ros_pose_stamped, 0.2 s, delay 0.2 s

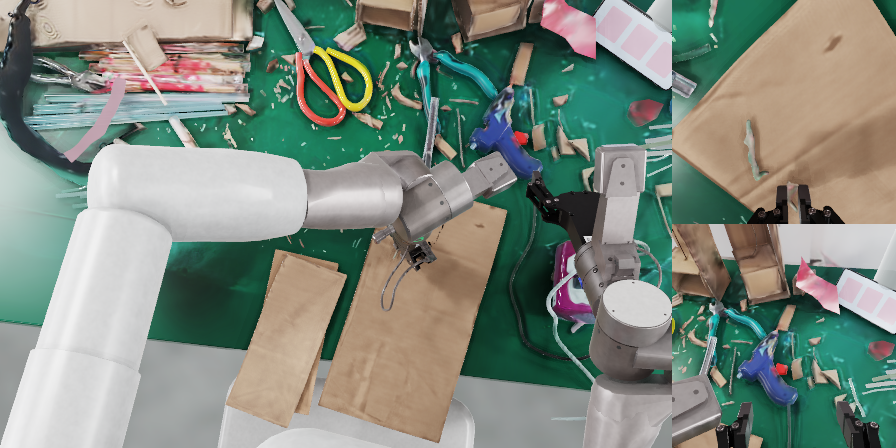R 462 -224 176, 79 14 -59, 17 -99 -1, 70. L 383 -39 22, 0 -1 -100, -76 -65 0, 8. Camera 110 18 1125, 26 4 -97, 15 -99 0
right_pose: {position: {x: 0.4620, y: -0.2238, z: 0.1760}, orientation: {x: -0.889, y: -0.072, z: -0.450, w: 0.044}}
right_gripper: {position: 0.0702}
left_pose: {position: {x: 0.3833, y: -0.0388, z: 0.0220}, orientation: {x: 0.907, y: -0.421, z: 0.002, w: 0.002}}
left_gripper: {position: 0.0084}

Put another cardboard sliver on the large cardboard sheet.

left_pose: {position: {x: 0.3811, y: -0.0426, z: 0.0185}, orientation: {x: 0.907, y: -0.422, z: 0.001, w: 0.003}}
left_gripper: {position: 0.0234}
